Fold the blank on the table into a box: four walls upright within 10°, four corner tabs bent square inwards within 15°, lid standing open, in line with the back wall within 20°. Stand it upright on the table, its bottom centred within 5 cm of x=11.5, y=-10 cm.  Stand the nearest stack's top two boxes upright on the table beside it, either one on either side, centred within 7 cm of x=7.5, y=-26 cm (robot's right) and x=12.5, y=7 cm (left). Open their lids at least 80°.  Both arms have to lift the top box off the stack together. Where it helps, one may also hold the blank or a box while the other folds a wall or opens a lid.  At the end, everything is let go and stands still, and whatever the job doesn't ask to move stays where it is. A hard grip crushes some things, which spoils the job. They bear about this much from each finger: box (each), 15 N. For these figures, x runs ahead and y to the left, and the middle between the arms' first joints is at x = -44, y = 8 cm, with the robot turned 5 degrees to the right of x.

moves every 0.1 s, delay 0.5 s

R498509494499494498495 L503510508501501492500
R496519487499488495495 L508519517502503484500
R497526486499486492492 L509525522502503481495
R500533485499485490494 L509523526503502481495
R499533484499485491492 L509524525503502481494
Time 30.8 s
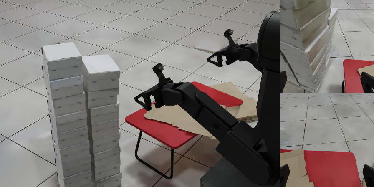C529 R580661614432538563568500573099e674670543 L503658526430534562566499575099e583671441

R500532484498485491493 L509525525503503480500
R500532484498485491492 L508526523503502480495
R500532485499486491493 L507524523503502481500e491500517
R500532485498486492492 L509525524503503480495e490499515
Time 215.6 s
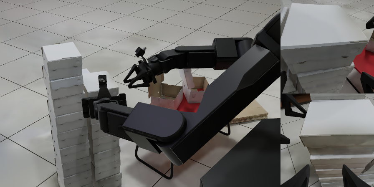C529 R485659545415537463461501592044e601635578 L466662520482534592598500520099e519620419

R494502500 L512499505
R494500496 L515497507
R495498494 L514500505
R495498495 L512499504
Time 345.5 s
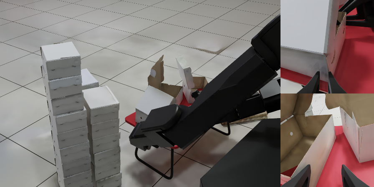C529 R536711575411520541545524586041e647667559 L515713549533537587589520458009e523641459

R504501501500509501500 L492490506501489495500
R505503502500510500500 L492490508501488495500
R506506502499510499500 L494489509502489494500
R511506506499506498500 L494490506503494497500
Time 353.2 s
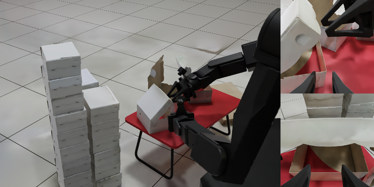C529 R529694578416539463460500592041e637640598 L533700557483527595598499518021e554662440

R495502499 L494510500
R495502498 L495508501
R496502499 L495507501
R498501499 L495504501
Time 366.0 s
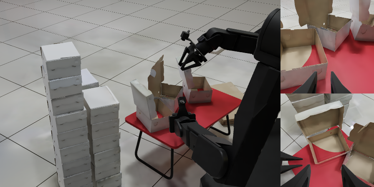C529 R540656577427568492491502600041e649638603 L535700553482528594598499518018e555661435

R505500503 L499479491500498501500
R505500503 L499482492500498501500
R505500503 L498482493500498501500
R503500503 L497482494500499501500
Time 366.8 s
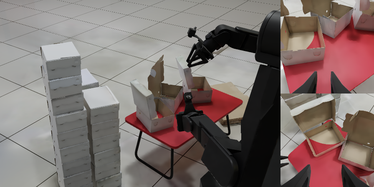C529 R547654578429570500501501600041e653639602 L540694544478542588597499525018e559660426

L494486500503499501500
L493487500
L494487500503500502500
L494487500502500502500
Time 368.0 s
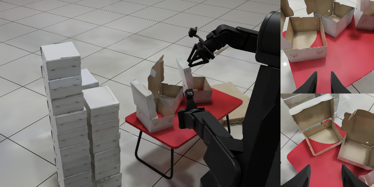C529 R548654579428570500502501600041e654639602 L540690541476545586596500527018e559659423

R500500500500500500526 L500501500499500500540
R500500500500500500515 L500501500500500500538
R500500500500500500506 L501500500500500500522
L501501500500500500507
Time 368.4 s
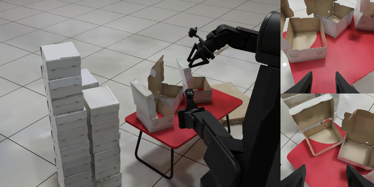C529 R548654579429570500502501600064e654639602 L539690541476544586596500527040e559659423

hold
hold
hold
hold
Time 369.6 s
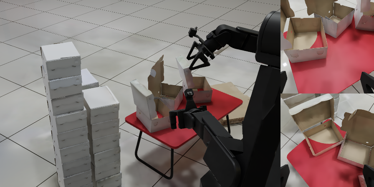C529 R548654579429570500502501600099e654639602 L539690541475544586596500527099e559659423

hold
hold
hold
hold
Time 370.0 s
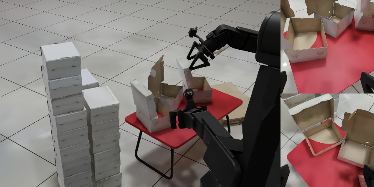C529 R548654579429570500502501600099e654639602 L539690541475544586596500527099e559659423

done
